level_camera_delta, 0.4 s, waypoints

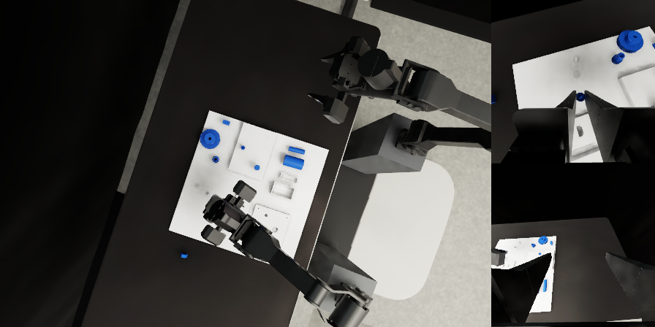R 172 908 237, -71 65 26, 36 2 93, 86. L -77 1133 -72, -43 85 31, 59 0 81, 10. Camera 1196, 0 100 4, 100 0 0

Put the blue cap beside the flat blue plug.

R500499500500500500500 L493481488500499500490
